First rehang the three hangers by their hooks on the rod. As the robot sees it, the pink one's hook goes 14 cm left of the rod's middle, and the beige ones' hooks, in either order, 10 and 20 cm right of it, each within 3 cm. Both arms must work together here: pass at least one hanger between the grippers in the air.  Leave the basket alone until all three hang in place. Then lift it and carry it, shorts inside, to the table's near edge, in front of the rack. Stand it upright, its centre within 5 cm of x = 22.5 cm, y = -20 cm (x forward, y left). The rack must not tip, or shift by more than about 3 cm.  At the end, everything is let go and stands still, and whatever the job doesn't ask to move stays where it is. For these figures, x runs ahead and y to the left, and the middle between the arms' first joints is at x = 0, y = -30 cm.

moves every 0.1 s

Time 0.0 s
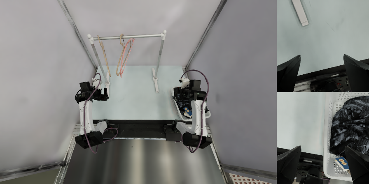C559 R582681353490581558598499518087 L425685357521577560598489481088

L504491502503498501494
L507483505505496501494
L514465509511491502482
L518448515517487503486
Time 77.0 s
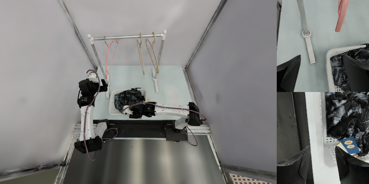C559 R495698325449583523506476597055 L425664376511539591599494490087

R568459502490523505530
R571467506489525504518
R561482503489521500521
R549491499490516498509
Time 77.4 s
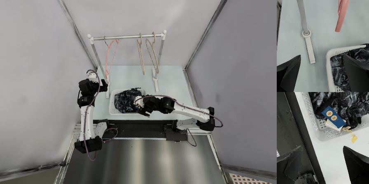C559 R512682328445577531530484594083 L425664376511539591599494490087

R531502495491509496506
R519507494493505495500
R512509494495503495500
R509508495496502496500
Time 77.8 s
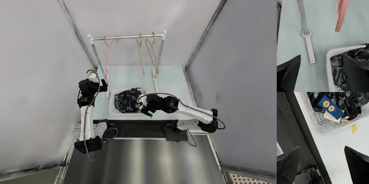C559 R516681328447579532535487593086 L425664376511539591599494490087

R507507495496501497500
R507506496497501497500
R506506496497500497500
R505505498498500497500
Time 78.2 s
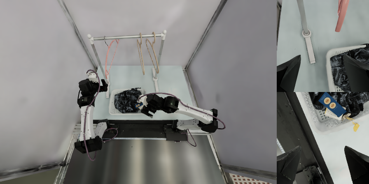C559 R517682327449580530536488593086 L425664376511539591599494490087

R503504499
R502503500
hold
hold
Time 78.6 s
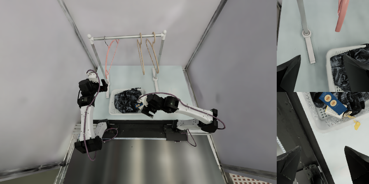C559 R518683327450581529536489593086 L425664376511539591599494490087

hold
hold
hold
hold
